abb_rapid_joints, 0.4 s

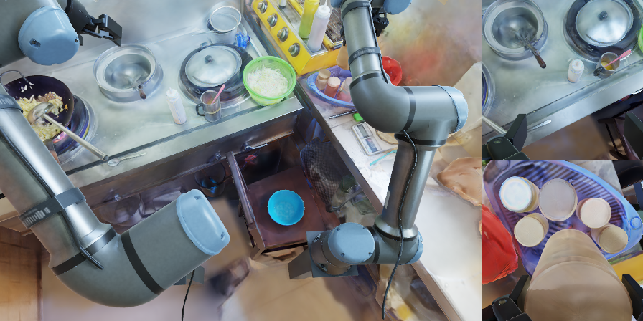R joints -92 -129 -43 -98 90 180, 751 -470 241, 0 0 -100, 5 100 0, 84. L joints -57 -73 -74 -101 74 34, 439 341 546, 46 -5 -89, -9 -100 1, 88. Camera -134 25 999, 46 -2 -89, -5 -100 -1
T_ROB_R: MoveAbsJ [-92.4,-129.2,-42.8,-98.4,90.1,179.6], vmax, fine, tool0;
T_ROB_R: g_MoveTo 83.9;
T_ROB_L: MoveAbsJ [-57.3,-72.8,-73.7,-101.1,73.7,33.7], vmax, fine, tool0;
T_ROB_L: g_MoveTo 87.6;

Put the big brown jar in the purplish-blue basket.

T_ROB_R: MoveAbsJ [-92.5,-128.5,-47.0,-94.8,90.1,179.6], vmax, fine, tool0;
T_ROB_R: g_MoveTo 44.1;
